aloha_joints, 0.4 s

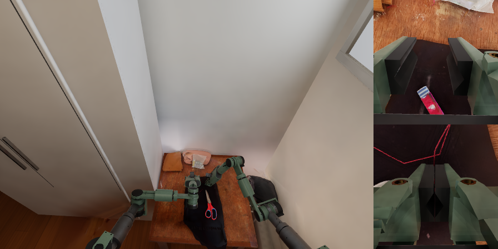R joints 155 -98 -87 -43 21 94 -54, 580 -22 39, 7 34 -94, 98 -21 0, 1. L joints 27 89 -15 -81 -21 89 -97, 604 86 75, 65 2 -76, 11 -99 6, 28. Camera -73 78 1299, 70 5 -71, 6 -100 -1
[0.465, 1.553, -0.262, -1.422, -0.358, 1.558, -1.693, 0.37, 2.710, -1.712, -1.511, -0.759, 0.362, 1.634, -0.949, 0.01]

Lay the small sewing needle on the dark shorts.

[0.514, 1.375, -0.153, -1.504, -0.195, 1.252, -1.549, 0.39, 2.707, -1.719, -1.516, -0.742, 0.359, 1.608, -0.947, 0.26]
